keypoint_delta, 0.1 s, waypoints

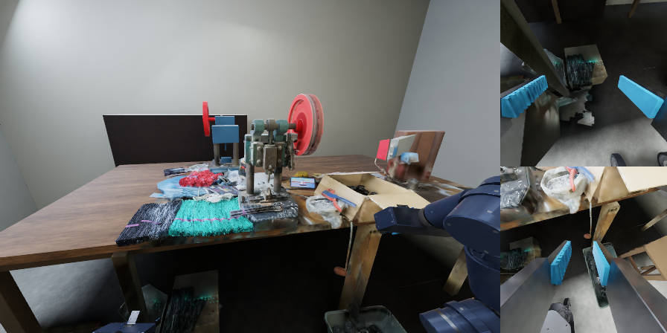R 424 344 431, 11 74 66, 99 0 -16, 27. L -396 773 437, 3 69 72, 100 -3 -2, 92. Base. Camera 463, 0 31 95, 100 -1 0

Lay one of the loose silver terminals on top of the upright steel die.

R501499501502502497494502499 L500500500500501500500500500 B509498518
